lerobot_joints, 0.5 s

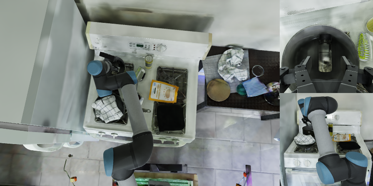R joints -158 -41 54 -120 -107 33, 781 382 319, 36 -17 -92, -25 -96 8, 53. Camera 351 165 1597, 21 2 -98, 10 -99 0
{"j1.pos": -158.1, "j2.pos": -40.9, "j3.pos": 53.9, "j4.pos": -119.7, "j5.pos": -106.8, "j6.pos": 33.3, "grip.pos": 62}

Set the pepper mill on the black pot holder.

{"j1.pos": -158.6, "j2.pos": -38.4, "j3.pos": 54.6, "j4.pos": -123.0, "j5.pos": -106.6, "j6.pos": 32.8, "grip.pos": 62}
